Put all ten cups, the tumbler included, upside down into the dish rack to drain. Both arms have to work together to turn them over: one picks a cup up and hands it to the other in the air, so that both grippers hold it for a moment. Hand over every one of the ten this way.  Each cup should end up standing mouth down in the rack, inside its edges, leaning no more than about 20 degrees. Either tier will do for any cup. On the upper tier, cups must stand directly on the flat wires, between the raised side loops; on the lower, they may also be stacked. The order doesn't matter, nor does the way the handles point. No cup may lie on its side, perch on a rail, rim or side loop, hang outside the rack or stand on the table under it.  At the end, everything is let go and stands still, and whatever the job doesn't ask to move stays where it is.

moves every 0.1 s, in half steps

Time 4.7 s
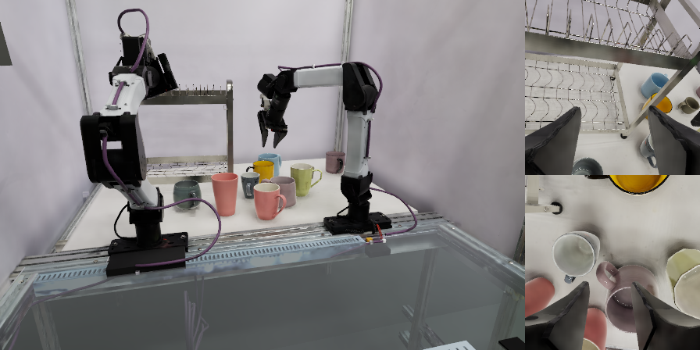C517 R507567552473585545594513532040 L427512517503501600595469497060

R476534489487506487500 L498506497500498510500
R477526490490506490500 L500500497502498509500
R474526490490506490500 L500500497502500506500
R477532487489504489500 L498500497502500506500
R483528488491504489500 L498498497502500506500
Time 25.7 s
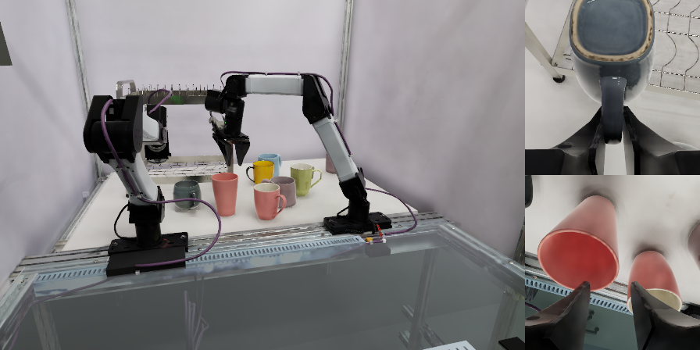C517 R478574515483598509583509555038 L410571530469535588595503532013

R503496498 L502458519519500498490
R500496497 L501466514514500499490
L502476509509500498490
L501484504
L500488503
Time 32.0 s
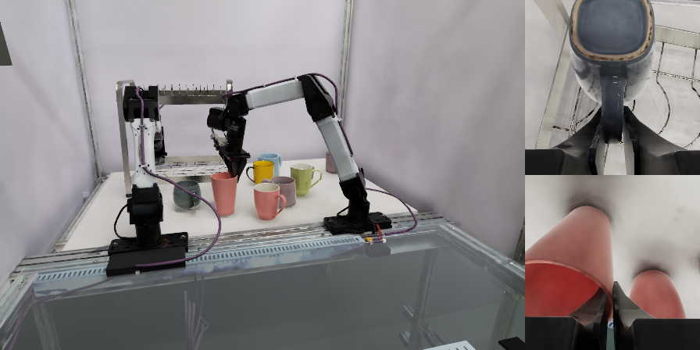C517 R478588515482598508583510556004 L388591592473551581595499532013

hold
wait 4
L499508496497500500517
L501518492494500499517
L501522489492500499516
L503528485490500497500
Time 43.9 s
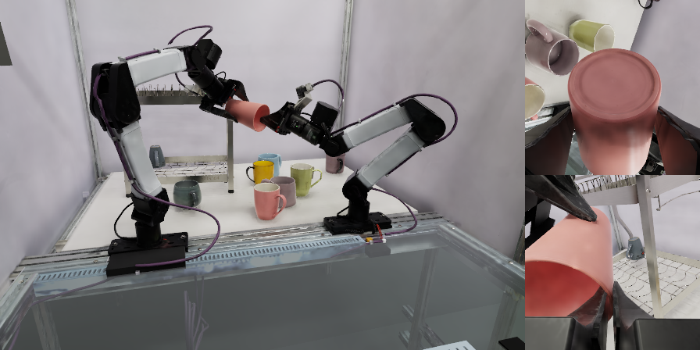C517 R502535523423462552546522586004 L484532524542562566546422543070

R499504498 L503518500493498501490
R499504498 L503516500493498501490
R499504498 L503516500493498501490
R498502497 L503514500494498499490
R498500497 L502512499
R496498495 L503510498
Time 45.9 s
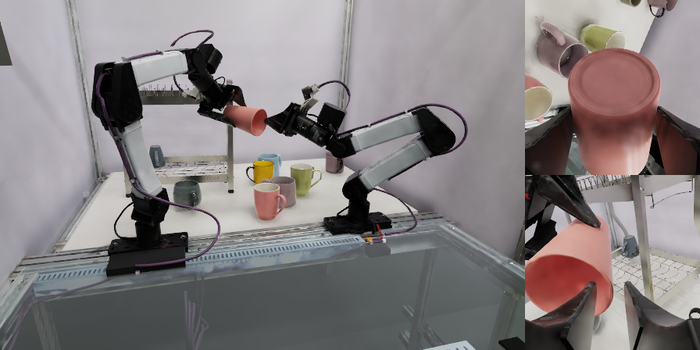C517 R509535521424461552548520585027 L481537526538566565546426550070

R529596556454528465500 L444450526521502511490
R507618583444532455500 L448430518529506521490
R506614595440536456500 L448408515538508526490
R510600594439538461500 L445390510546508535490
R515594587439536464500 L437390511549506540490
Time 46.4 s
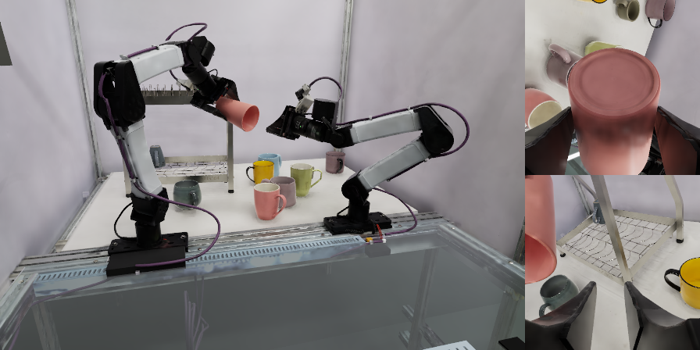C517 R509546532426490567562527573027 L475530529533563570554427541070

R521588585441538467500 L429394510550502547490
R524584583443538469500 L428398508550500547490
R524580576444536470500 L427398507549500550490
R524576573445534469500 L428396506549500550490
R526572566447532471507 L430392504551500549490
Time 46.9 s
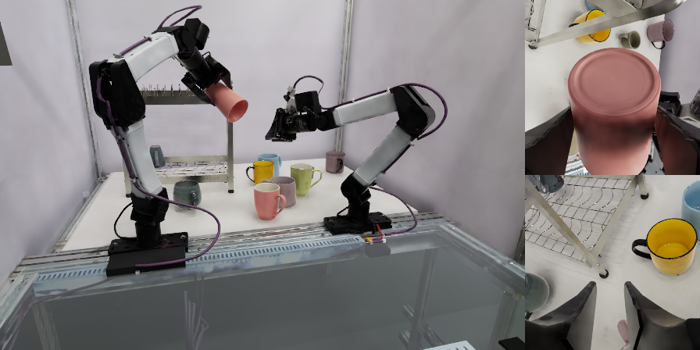C517 R508557548439523576578532553027 L467518531522554581572435524070

R527570563447532471507 L428390503550500547490
R531566559448532472510 L430390502550500547490
R531564559449534471506 L429382500551500546490
R534566557448534470505 L430376499554500546490
R535566554450534468500 L430370499556500545490
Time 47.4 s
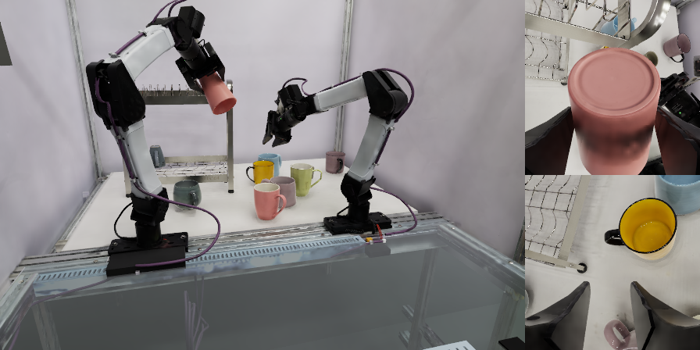C517 R507565561453550572588532535038 L460510532514545588587452510070

R538566552448534467500 L432364497559500543490
R541566549448534467500 L429356494561500541490
R542552528461528472500 L437370491555498531490
R545552525461528472500 L436366489555498531490
R545550525460528468500 L435364488556498532490
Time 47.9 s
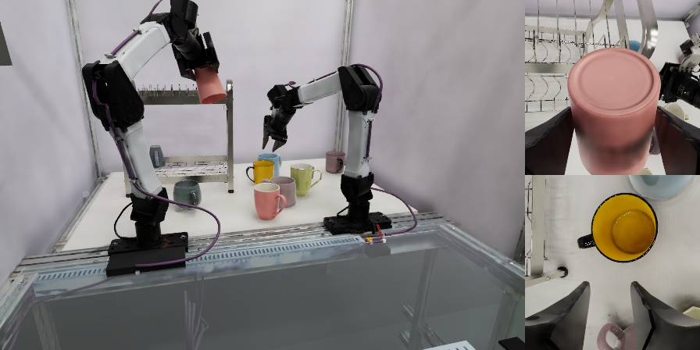C517 R507572571467571562594527520038 L455501534512532594595470499070

R541548542457532468500 L433360489557498534490
R545552541457532465500 L436358487557500534490
R553554519461528467500 L445364482555500528490
R555544505464526467500 L451370477551500523490
R552534502469524471500 L457378475549500520490
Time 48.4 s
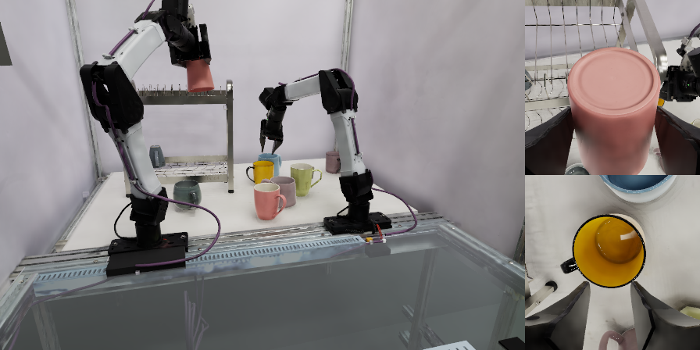C517 R507579581480584550598519508039 L449492536509519598599486493070

R548526503473522473500 L460386475545500518490
R548528500476522476500 L461394477541500516490
R550528496477522474500 L463400476538498513490
R549522492481520476500 L467406475536498510490
R546518494483518478500 L468404472536498510490
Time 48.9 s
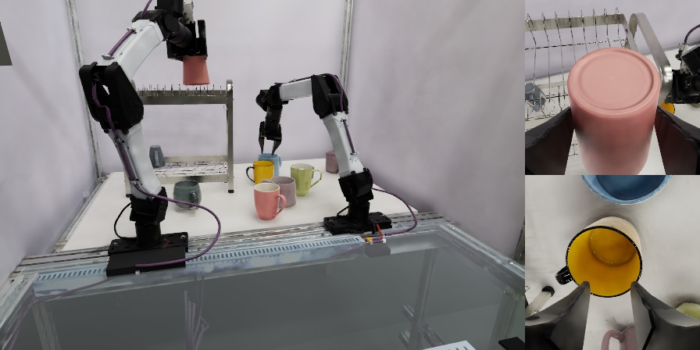C517 R507581584486589543599514503039 L447488537510513599599494491070

R548518496481518476500 L468404472536498510490
R547516499483520478500 L467404470536498510490
R548518496486518478500 L468408469535498508490
R549518485487516480500 L473410468532496505490
R548512483490516480500 L474414467531496504490
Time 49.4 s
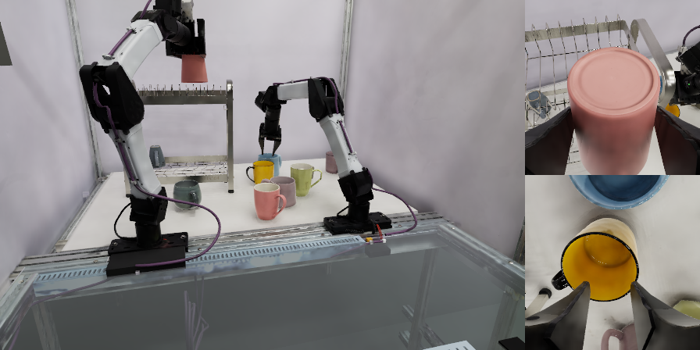C517 R508583585489591539599511500039 L446486537511511599599497489070

R543508487492514483500 L474416467530496502490
R541508488492514483500 L473416465530496502490
R541508491494514482500 L475420469528496501490
R539506492495514484500 L480436475523496500490
R533508494496512485500 L490466487513498500490
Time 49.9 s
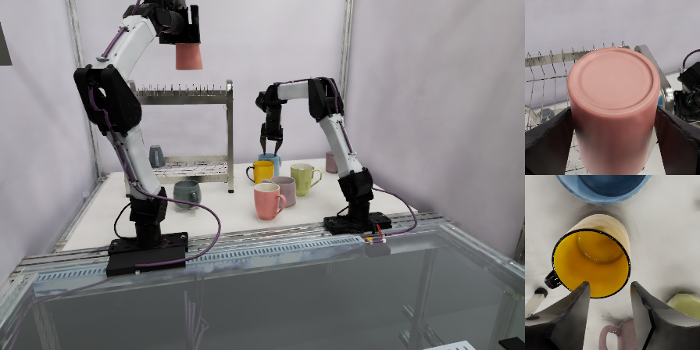C517 R510583584494593537600508496039 L442474532510496599600499490070

R526506495499508488500 L498498504
R515504496498504491500 L502522516492498503490
R506504498 L505528519490500503490
R502502499 L504526518491500502490
L503520510493500501490
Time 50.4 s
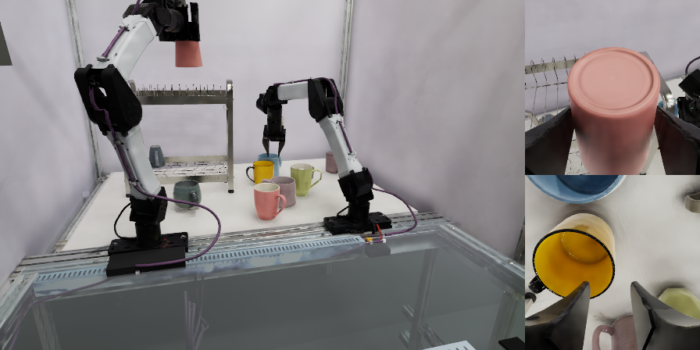C517 R514584584500593536600503493039 L442474533509495599600500491070

R496498501 L500516503
R496498501 L502512499
R496498501 L502512499
R496498501 L500510497
R496498501 L500508497
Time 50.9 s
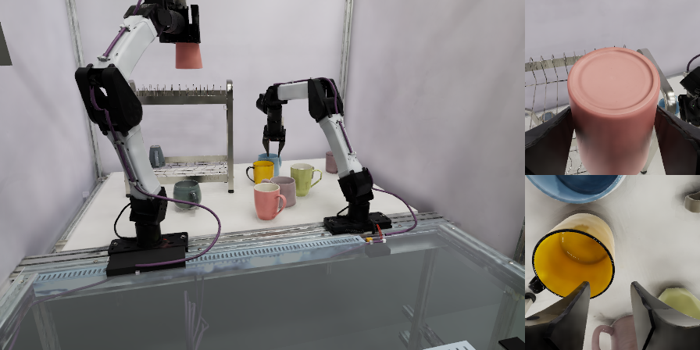C517 R514584584500593536600503493039 L442475534509497600600500491070

R497498502 L500504497
R497498502 L499500496
R497498502 L499496496
R496498501 L499494496
R497498502 L500496497
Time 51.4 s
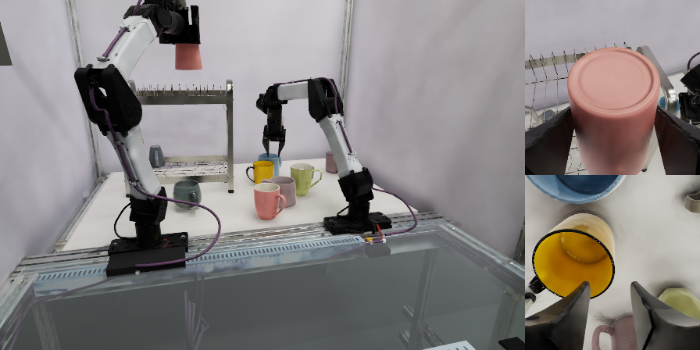C517 R514584584500593536600503493039 L442476533509498600600500491070

R497498502
hold
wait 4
R500512497 L504486515509502498490
R500524497 L506472531518502496490
R503544498 L508470559523502494490
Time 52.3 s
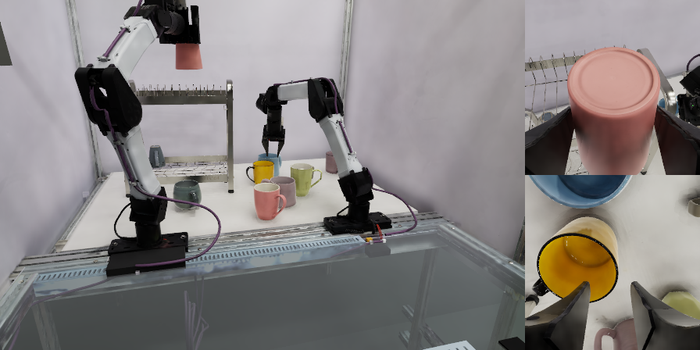C517 R513585584499593537600504493039 L442475535510495599600500490070

R505562493 L510472584528502496490
R503550495 L509478577523502497490
R502542499 L511486585522502498490
R498536501 L510486584522502498490
R500532500 L508478565522502498490
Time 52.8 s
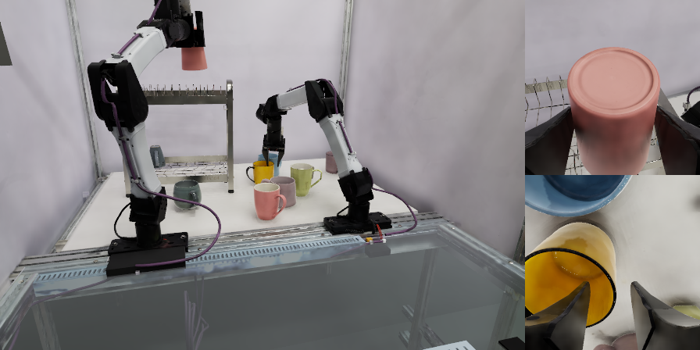C517 R513595584500593536600503493039 L443475549509487599600499491070

R502526496 L507484573522502498490
R502518499 L509488579522502498490
R503516495 L506486566520500500490
R505512493500498500489 L506492576519500498490
R505508493500498500489 L507494581520500500490
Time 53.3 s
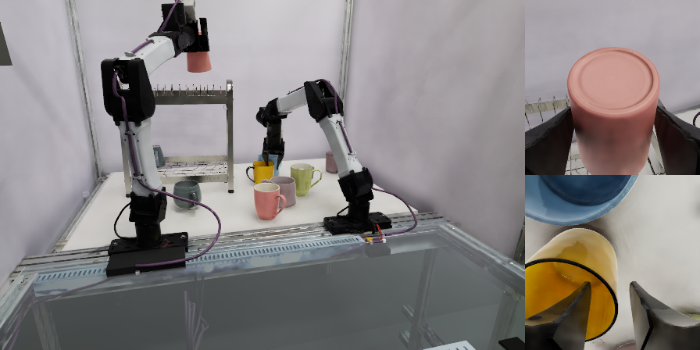C517 R513597585499593537600504493033 L444477563509480598600499490070

R507506492498498501491 L503486566517500499490
R505504491 L504500570516500500490
R507502489 L504506570514500499490
R508498491 L504488548517500499490
R505492496 L503508536513500500490
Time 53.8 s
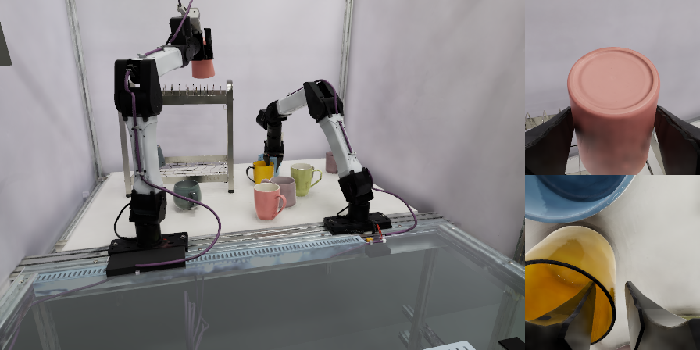C517 R513600583499594535600504494028 L445482576509477597600499491070

R503488500 L506528523506500501490
R501486502503500500471 L506550518500500500490
R501488502503500500471 L506564518496500501490
R500494500502500499482 L505556513496500501490
R498496501 L506538508496500501490
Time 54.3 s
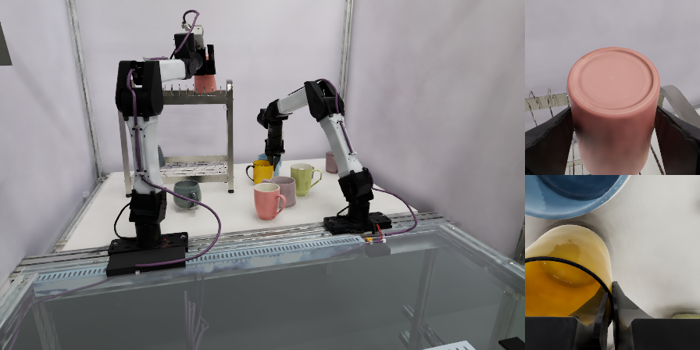C517 R514599583499593536600504494003 L446497580509484598600500491070

R498496501 L507520502497500500490
R498496501 L507512502497500500490
R500496503 L506510501
R500496503 L506518501490500500490
R500496503 L504524502483500501490
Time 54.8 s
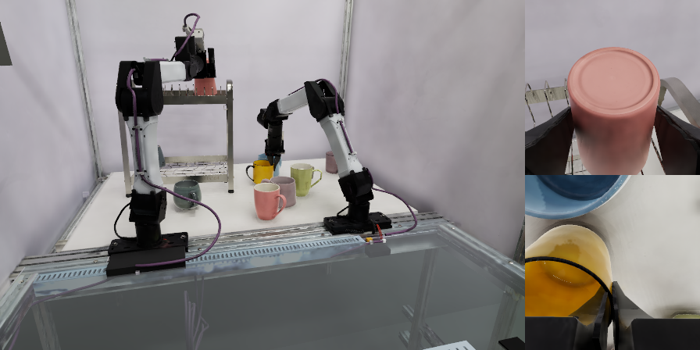C517 R514599583499593536600504494003 L446500581509487599600500491070

R500496503 L507528502476500501490
R501496504 L504522502474500503490
R501496504 L507514502476500501490
R501496504 L504518502477500503490
R500496503 L505520503478500502490
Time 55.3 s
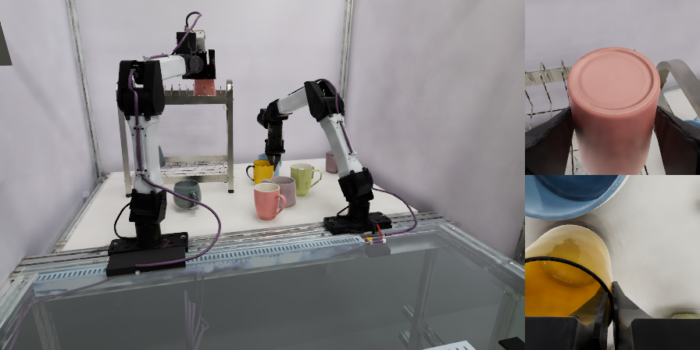C517 R514599583499593536600503494003 L446503581509501600600499491070

R497496502 L505518503484500502490
R497496502 L507510502490500500490
R497496502 L507502502
R497496502 L504502502
R497496502 L504502502
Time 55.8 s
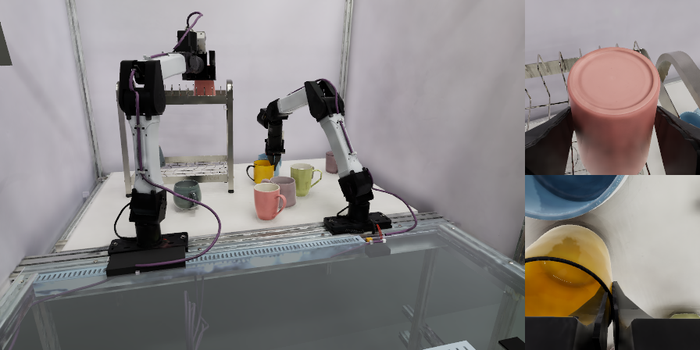C517 R514598583500593536600503494003 L446505581509505599600499491070

R496498501 L504502502
L502502503
L500502503
hold
hold
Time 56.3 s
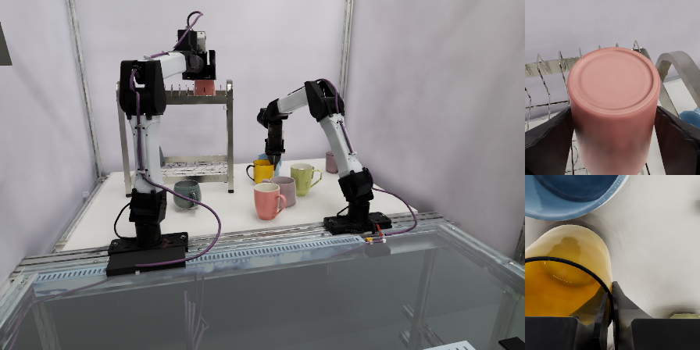C517 R514598583500593536600503494003 L446505581509506599600499491070

hold
R497488500501500504497 L501502502500500500515
R496476498503500508497 L501502502500500500515
R493448491508496514497 L502500499501500502515
R488422484512494521497 L499494496
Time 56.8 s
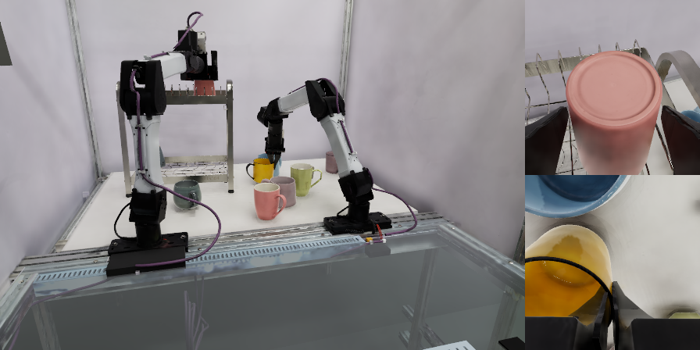C517 R514595583498592538600505494003 L446505581509507599600499491084

R488406469517490528497 L498488481
R489408460519486534497 L497482467
R487432451517482532497 L495474438
R484450454516482533497 L494464411502500499500
R480470465515482529497 L493462401
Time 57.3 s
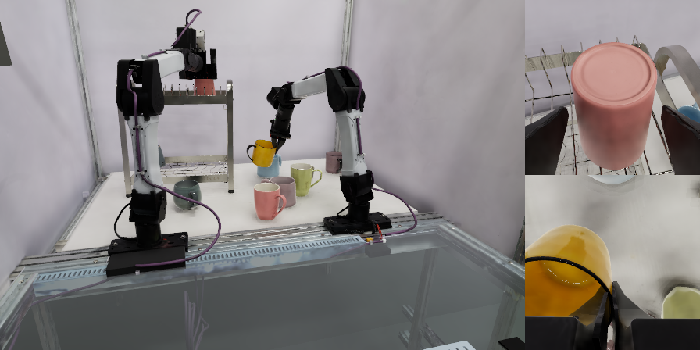C517 R515577575480586548597522500003 L446503575509507599600499491084

R478472466516482530497 L496464394501500492500
R476466466519480534497 L500482396496502485500
R475468471519480531497 L503506416489502486500
R471454469523478536497 L513522419481504476500
R467448468525478539497 L520530418477506467500
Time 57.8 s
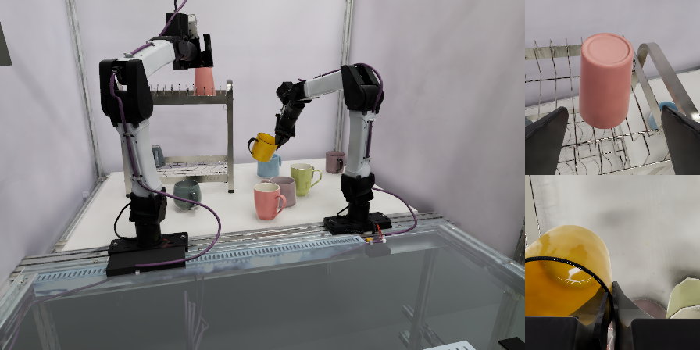C517 R515571567464577553593537509003 L446495558510504599599490490084

R465448459526476543497 L525540412472506458500
R466444453527474545497 L526542403470506455500
R460440455530474548497 L527542405471506454500
R455440456531472547497 L527544408470508455500
R451442457531472549497 L529552414468508456500
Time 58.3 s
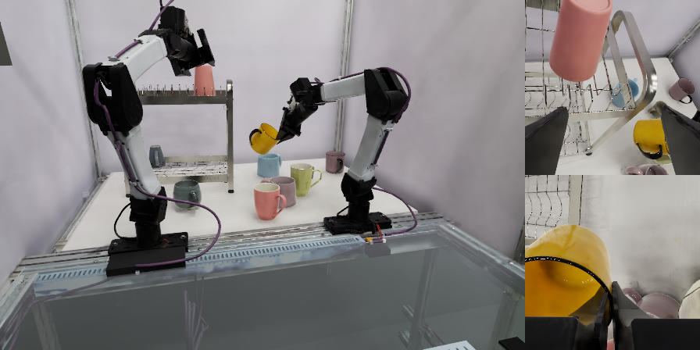C517 R515562557445559559582553524003 L450497542516513598592463490084

R448442457531472549497 L533556418467508455500
R445442456530472551497 L538560419467510455492
R445438456530472551497 L539562421469510453492
R444436458531472552497 L539560424470510452480
R445436456531472552497 L540558425470510452486
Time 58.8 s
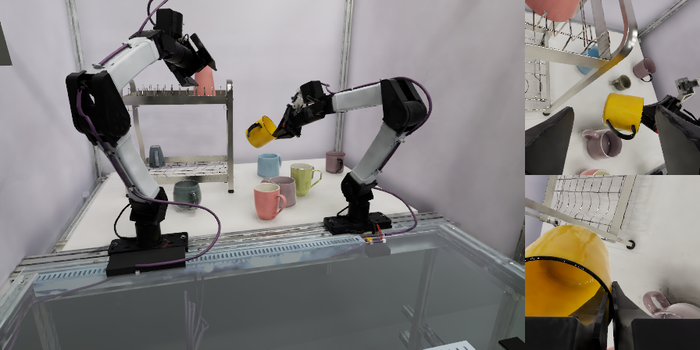C517 R511555548428536559565564540003 L456504528524521595578438494068

R445438456531474552497 L543556428472510451484
R445436456532474554497 L543558431472508451494
R447434458532474554497 L543564435472508451495
R448432457533474555497 L543564438472508451500
R451430457533474555497 L542564444472506451500
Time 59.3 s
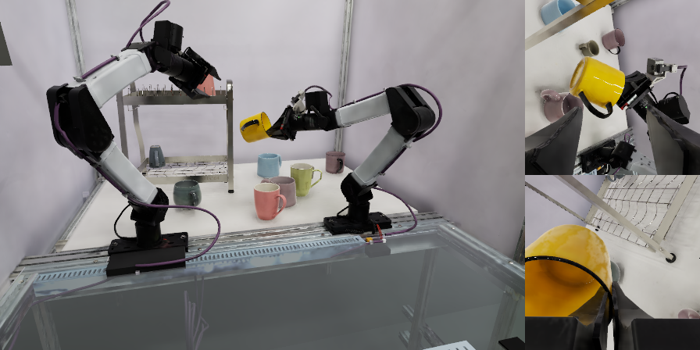C517 R504551541416511553544571555003 L464513515536526590557418501058

R454428455536474556497 L543560448473506450500
R457430455536476556497 L542556457476504450500
R461436460534478552497 L538548465480502455500
R469446463527482545497 L530534477485500461500
R477448467525484539497 L525524483490498467500
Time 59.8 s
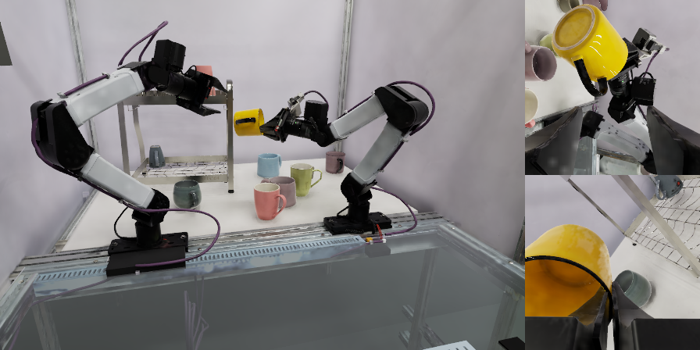C517 R497546535411486544522570568003 L471522505547527584533406512058

R484450470523486536497 L518520491493498472500
R488456471520488532497 L517524492493498478500
R490470475517488528497 L512522493495498481500
R491478476513490523497 L512516493496498482500
R494482479512492519497 L509514495497498487500
